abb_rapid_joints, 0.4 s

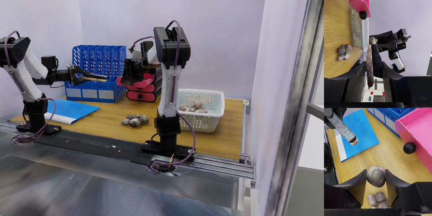R joints 35 79 49 6 -30 1, 275 -4 192, 35 87 -35, 87 -44 -24, 39. L joints 13 64 14 47 68 -88, 246 190 205, 57 -82 -2, 2 -1 100, 33. Camera -763 -522 493, 89 28 -36, 31 -95 0
T_ROB_R: MoveAbsJ [35.1,78.7,48.9,6.1,-30.5,1.5], vmax, fine, tool0;
T_ROB_R: g_MoveTo 38.6;
T_ROB_L: MoveAbsJ [13.4,64.2,14.4,46.6,68.3,-87.5], vmax, fine, tool0;
T_ROB_L: g_MoveTo 33.2;

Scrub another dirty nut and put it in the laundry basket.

T_ROB_R: MoveAbsJ [37.8,92.9,64.8,27.9,-55.3,0.5], vmax, fine, tool0;
T_ROB_R: g_MoveTo 0.0;
T_ROB_L: g_MoveTo 0.0;
